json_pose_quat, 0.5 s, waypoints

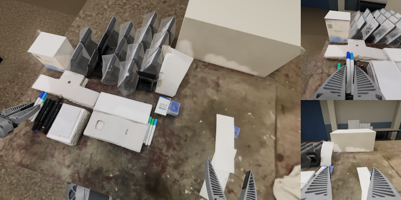R 329 -458 224, 87 -32 -37, -36 -93 -5, 119. L 611 234 93, 65 -36 -67, -40 -91 9, 22. Camera 386 -205 710, 34 -7 -94, -8 -100 5
{"right": {"position": [0.329, -0.458, 0.224], "rotation": [0.084, 0.812, -0.163, 0.555], "gripper": 0.119}, "left": {"position": [0.611, 0.234, 0.093], "rotation": [0.126, 0.898, -0.171, 0.385], "gripper": 0.022}}

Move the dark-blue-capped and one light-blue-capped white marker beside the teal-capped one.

{"right": {"rotation": [0.084, 0.811, -0.163, 0.555]}, "left": {"position": [0.626, 0.284, 0.061], "rotation": [0.122, 0.899, -0.171, 0.385], "gripper": 0.015}}
